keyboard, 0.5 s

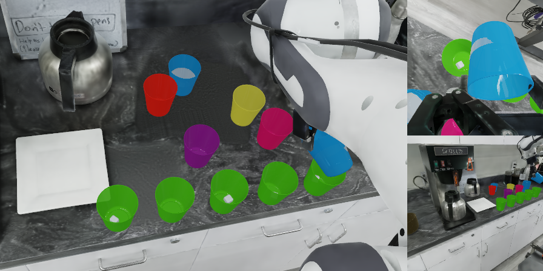R 328 646 438, 26 92 -31, -74 -2 -67, 74. Camera 854, 13 83 54, 99 -15 0

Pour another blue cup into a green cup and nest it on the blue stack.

> d15 r6 w28 i12 e15 j6 x39
